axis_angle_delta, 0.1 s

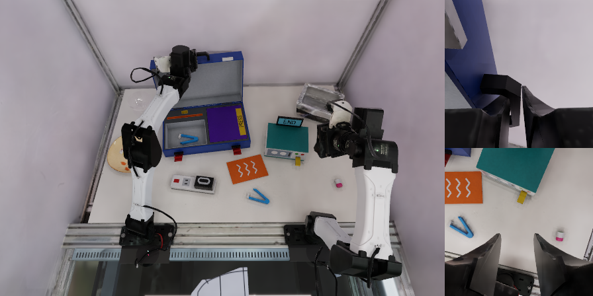R 219 -304 284, 68 18 -71, 25 -97 0, 37. L 647 136 298, 96 9 -26, 26 2 97, 11. Camera -179 -3 962, 50 3 -86, 0 -100 -3

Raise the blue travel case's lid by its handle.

right position: -0.2 0.1 0.2; rotation: -0.43 -0.83 0.36 0.7; gripper: 3.8
left position: 0.9 0.4 -1.0; rotation: 0.00 1.00 0.05 2.7; gripper: 0.7
